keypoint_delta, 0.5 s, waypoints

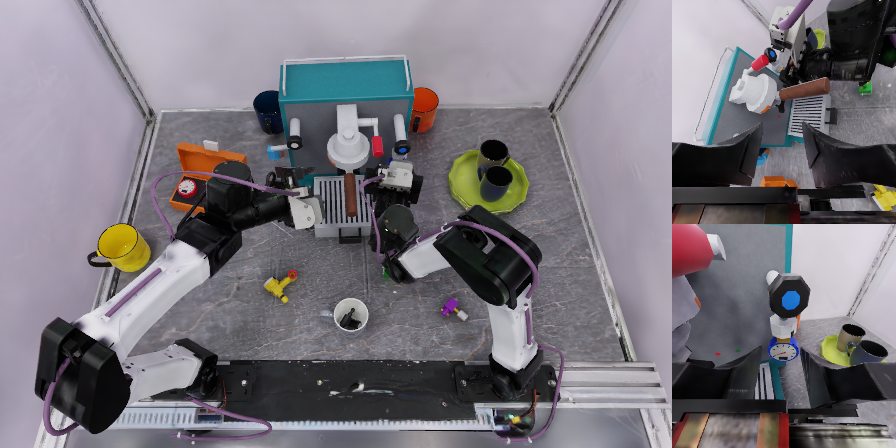R 110 788 583, 20 -15 97, 98 0 -20, 61. L -57 698 475, 84 24 48, 19 69 -70, 60. Camera 952, -2 87 49, 100 2 0

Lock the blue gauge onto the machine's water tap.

R500498500505498499496499501 L500500500501503497500496503
